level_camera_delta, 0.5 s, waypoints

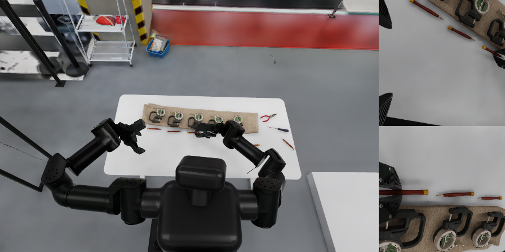R 60 1277 690, -57 77 30, 3 -34 94, 10. L -248 1172 558, 40 91 14, 32 1 -95, 96. Camera 1304, 1 86 50, 100 -1 0

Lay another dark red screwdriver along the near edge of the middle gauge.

R499507499500500500490 L500500500500500500500
